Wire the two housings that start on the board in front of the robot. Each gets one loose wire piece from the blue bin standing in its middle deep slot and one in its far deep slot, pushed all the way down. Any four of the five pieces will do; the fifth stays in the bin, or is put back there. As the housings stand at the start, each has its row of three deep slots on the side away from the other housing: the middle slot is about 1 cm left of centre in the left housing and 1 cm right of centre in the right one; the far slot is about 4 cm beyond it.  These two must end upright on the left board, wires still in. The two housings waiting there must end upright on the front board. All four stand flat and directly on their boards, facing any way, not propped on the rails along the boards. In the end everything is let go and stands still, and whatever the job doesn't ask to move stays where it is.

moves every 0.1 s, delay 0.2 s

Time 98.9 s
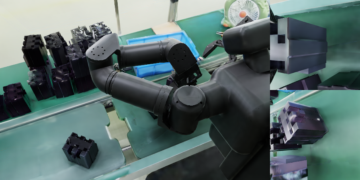C551 R581709448435572475536500407108e680692426 L568721412543588520459500591077e470644387

L503505496
hold
hold
hold
L500506500
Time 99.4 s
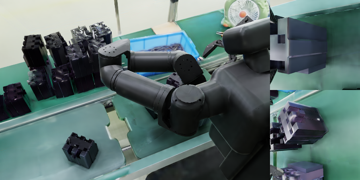C551 R581709448435572475536500407108e680692426 L574730408543589518462500592077e476651394

L500512500
L500510498
L500508497
L499509499
L499507498
L499504497
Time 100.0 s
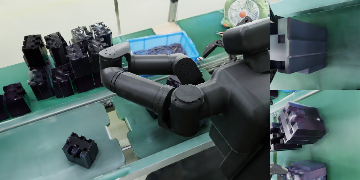C551 R581709448435572475536500407108e680692426 L574734409543588519462499592077e477654393

L500503498499500500532
L499502498499500500532
L499501497499500500529
L499501498499500500516
L500495498499500500505
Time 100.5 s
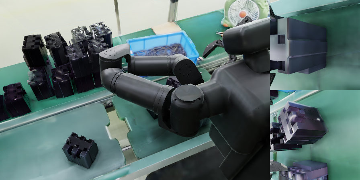C551 R581709448435572475536500407108e680692426 L574734409543588519461499592098e477655393

L499488498
L499484503
L500484503
L500484503
L500484502
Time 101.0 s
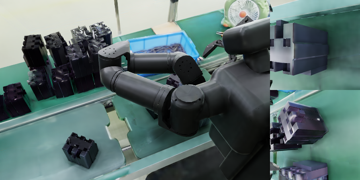C551 R581709448435572475536500407108e680692426 L574730407543589517461501592109e476652393

L500484503
L500490502
L500496502
hold
hold
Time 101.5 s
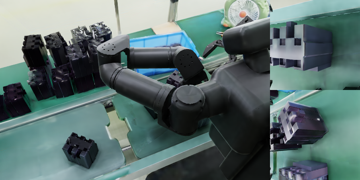C551 R581709448435572475536500407108e680692426 L574725408543588517461501592109e476648394

hold
L501498503500497499500e499500499
L501496511498489497500e496502495
L498494523496478495500e493505490
L491494535493466494500e490507486
L478496542490458495500e488508482
L461501545488452498500e487509479
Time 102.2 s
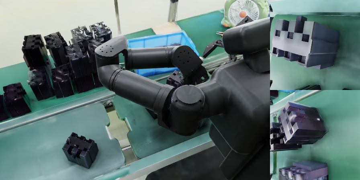C551 R581709448435572475536500407108e680692426 L573722414543587524441507580109e474649391

L445507541485448501500e487509477
L433513528481447503500e487509477
L428516512478450505500e488508477
L432516497477456506500e490506479
L442514487479463506500e492505482
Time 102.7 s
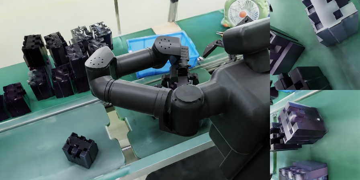C551 R581709448435572475536500407108e680692426 L548724432515595526401516498109e468652381

L457510484483472505500e494504486
L475506488489484503500e497503491
L491503496496494501500e499501496
L498501499
hold
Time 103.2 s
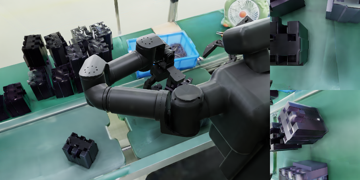C551 R581709448435572475536500407108e680692426 L525729427500600501414500448109e465654374

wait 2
L500506500
L502510501
L502512502
L503511502
L502510501
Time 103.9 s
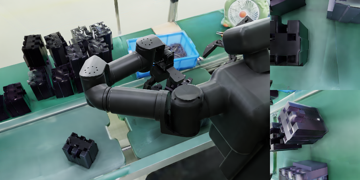C551 R581709448435572475536500407108e680692426 L525731427500600500415500447109e465655374

L502509501
L501508501
L501507501e501497504
L501505500500500500460e500496503
L500501501500500500460
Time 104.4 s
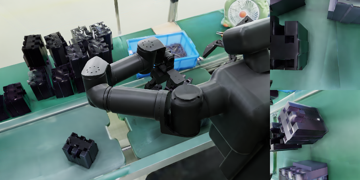C551 R581709448435572475536500407108e680692426 L526735428500600500415500447109e466657375

L500500501500500500460
L500500501500500500460
L500500501500501500460
L500500501500501500460
L500500500500500500460
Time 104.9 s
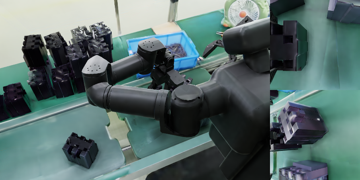C551 R581709448435572475536500407108e680692426 L526736428500600500415500447077e466656376

L500494500
L500488500
L500484501
L499484503
L499490502
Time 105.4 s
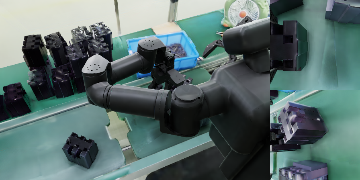C551 R581709448435572475536500407108e680692426 L527734427500600499415499448077e466655376

L499496502
L499498501
L499498501
L499498501
L499498501
L499498501
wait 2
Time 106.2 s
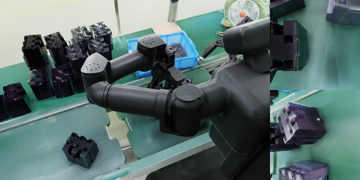C551 R581709448435572475536500407108e680692426 L527731428500600499415500447077e465654376

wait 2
L490501502500496500490e497498495
L460503505499487501490e491494481
L421505505498474503490e485489463
L388504499498463504490e483486447
L371502484499457503490e485486436
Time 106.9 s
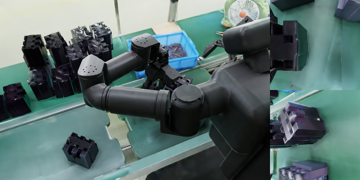C551 R581709448435572475536500407108e680692426 L520731428500600499419499441077e464652372

L365500466500454501490e491489430
L374498449502455500490e498493431
L393499441503459500490e504496438
L423500445503468499490e507499453
L456500464502481499490e506500473
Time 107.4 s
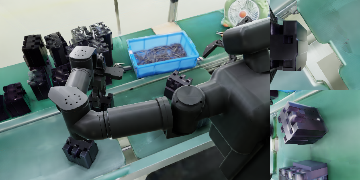C551 R581709448435572475536500407108e680692426 L452731413499600498489498401077e458646338

L484501486501493499490e502500491
L498501499
hold
hold
hold
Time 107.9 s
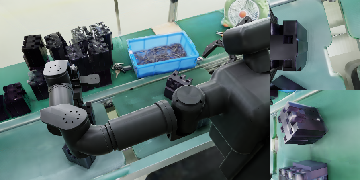C551 R581709448435572475536500407108e680692426 L436731400500600500513500401077e460646326

L500507500
L500513500
L500511498
L500509497
L499509499
L500508499
L500506498
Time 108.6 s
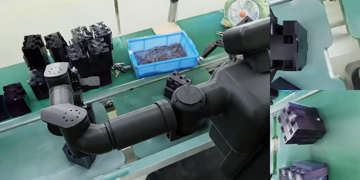C551 R581709448435572475536500407108e680692426 L436735401501600501513501401077e460647327

L500503499499500501532
L499501499499500501532
L500500499499500500529
L500500498499500500516
L500495499500500500505
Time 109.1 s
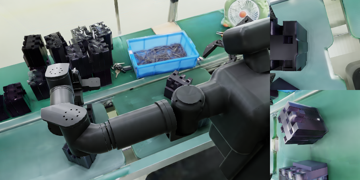C551 R581709448435572475536500407108e680692426 L435736401500600500513500401098e460647327

L500489499
L500486499
L500487499
L500487499
L500492499
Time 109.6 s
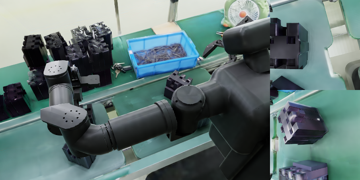C551 R581709448435572475536500407108e680692426 L435731401500600500513500401109e460646326

L501492499
L501489498
L500486499
L500487499
L500487499
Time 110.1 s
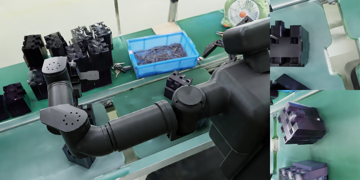C551 R581709448435572475536500407108e680692426 L435725401500600500513500401109e460646325

L500492499
L500498499
L500501498
L500502498
L500502498
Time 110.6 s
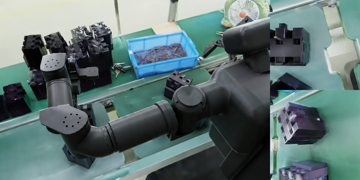C551 R581709448435572475536500407108e680692426 L435720401500600501513501401109e460645324

L500501498
hold
hold
hold
hold
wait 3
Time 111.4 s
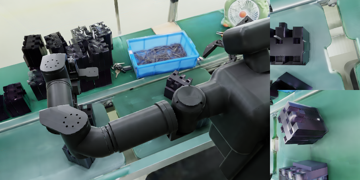C551 R581709448435572475536500407108e680692426 L435721401500600500513500401109e461645324

hold
hold
hold
hold
hold
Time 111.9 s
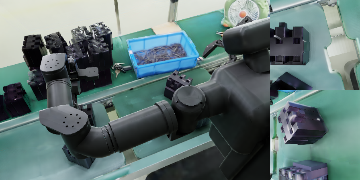C551 R581709448435572475536500407108e680692426 L435721401500600500513500401109e461645324

hold
hold
hold
hold
hold
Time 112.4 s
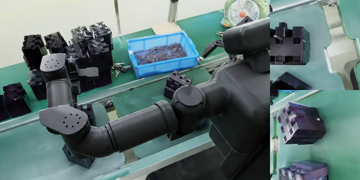C551 R581709448435572475536500407108e680692426 L435721401500600500513500401109e461645324

done
